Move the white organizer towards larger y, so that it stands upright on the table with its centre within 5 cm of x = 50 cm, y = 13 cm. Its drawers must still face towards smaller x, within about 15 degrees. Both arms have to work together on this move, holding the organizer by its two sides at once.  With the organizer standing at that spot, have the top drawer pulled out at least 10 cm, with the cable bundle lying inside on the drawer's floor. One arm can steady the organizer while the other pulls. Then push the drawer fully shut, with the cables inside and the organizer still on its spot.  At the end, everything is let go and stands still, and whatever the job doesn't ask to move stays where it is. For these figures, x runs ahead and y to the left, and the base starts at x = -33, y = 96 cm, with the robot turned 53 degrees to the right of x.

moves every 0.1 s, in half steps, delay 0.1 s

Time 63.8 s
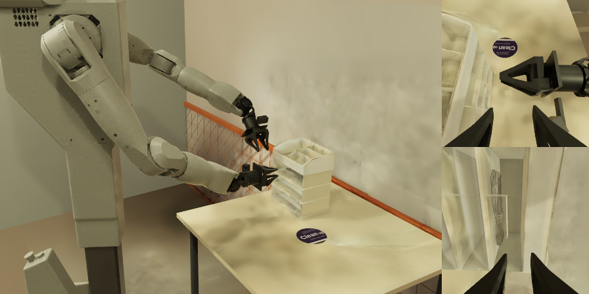C520 R556689692588500547500400500026e440637599 L542669704535567435412500452043e428596778 E500529

R498506500
R498504502
R498504502 L500504500
R498504502
hold
R500504502
R500504502
hold
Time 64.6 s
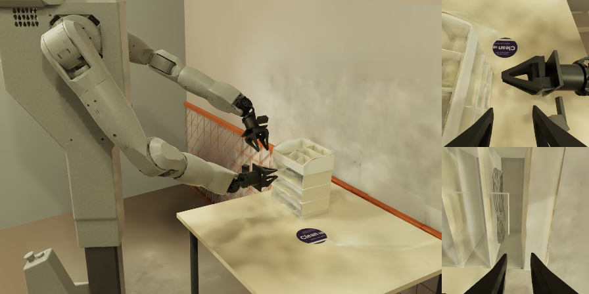C520 R556689691588500547500400500026e440637598 L542669704535567435412500453043e428596778 E500529

hold
R500504498
hold
R500504498
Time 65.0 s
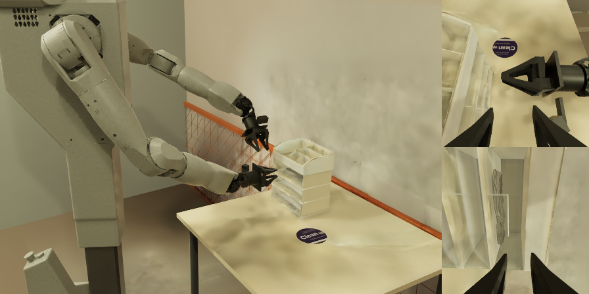C520 R556689691588500547500400500026e440637598 L542669704535567435412500453043e428596778 E500529

R500504498
R500506498
R500504500
hold
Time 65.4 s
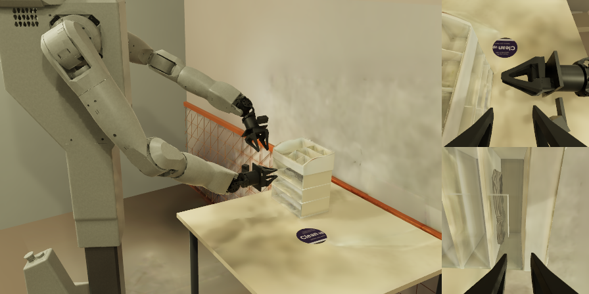C520 R556689691588500547500400500026e440637598 L542669704535567435412500453043e428596778 E500529

hold
R500504500
R500504500
R500504500
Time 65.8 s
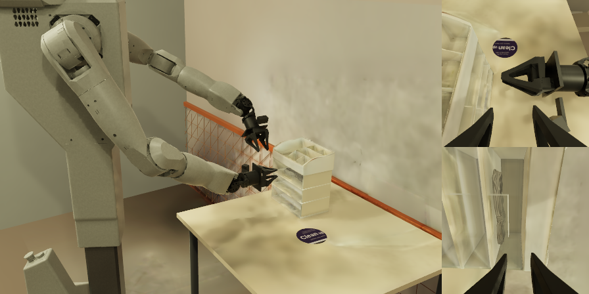C520 R556689691588500547500400500026e440637598 L542669704535567435412500453043e428596778 E500529

done
